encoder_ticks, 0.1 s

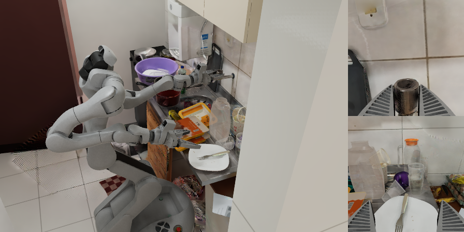R joints -143 4 8 -166 5 -25 7, 359 -254 184, 93 1 -36, 1 -100 -1, 119. L joints 57 1 14 -108 -2 39 28, 757 218 265, 96 24 -12, 23 -97 -10, 44. Camera -221 -1446 1234, 30 77 -56, 93 -37 0
424,2095,2142,160,2108,1769,2123,119,2698,2055,2210,814,2023,2493,2367,44

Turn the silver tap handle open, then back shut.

424,2095,2142,160,2108,1769,2123,119,2702,2065,2203,805,2016,2498,2348,41
